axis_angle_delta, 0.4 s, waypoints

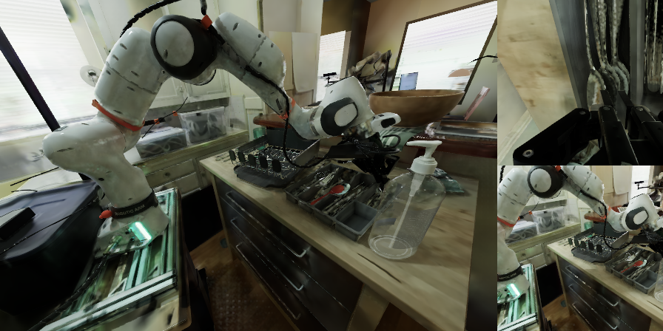R 766 -291 69, 33 -32 -89, 0 94 -34, 10. Camera 215 -554 383, 30 85 -43, 92 -38 -11

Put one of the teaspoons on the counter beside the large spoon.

position: 0.8 -0.4 -0.4; rotation: -0.30 -0.95 -0.10 0.7; gripper: 1.0
